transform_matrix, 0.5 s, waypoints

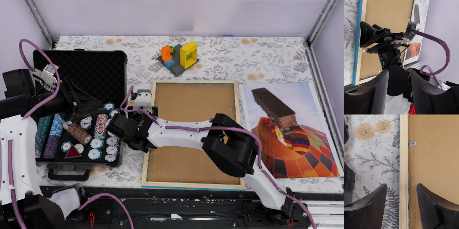R 304 110 66, 86 -5 -52, -3 -100 4, 45. L 241 235 260, 58 -65 -50, 15 -52 84, 33. Camera -186 -5 929, 51 3 -86, 2 -100 -2
right matrix: 0.517 -0.031 0.856 0.304 0.023 -0.999 -0.050 0.110 0.856 0.045 -0.515 0.066; gripper: 0.045
left matrix: 0.805 0.146 0.575 0.241 0.557 -0.521 -0.647 0.235 0.205 0.841 -0.500 0.260; gripper: 0.033

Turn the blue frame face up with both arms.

right matrix: 0.516 -0.037 0.856 0.302 0.033 -0.998 -0.062 0.106 0.856 0.060 -0.514 0.035; gripper: 0.046
left matrix: 0.802 0.153 0.577 0.241 0.562 -0.520 -0.643 0.236 0.202 0.840 -0.503 0.259; gripper: 0.034
